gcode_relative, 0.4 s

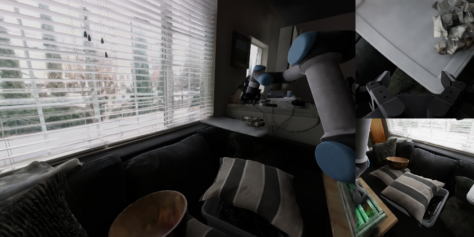R 595 -541 579, 28 -24 -93, -79 -60 -8, 85. Camera 237 704 726, 66 -72 -21, -74 -67 -2

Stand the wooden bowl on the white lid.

G91 G1 X49.6 Y97.1 Z-24.9 A4.3 B0.5 C-1.2 S84.9
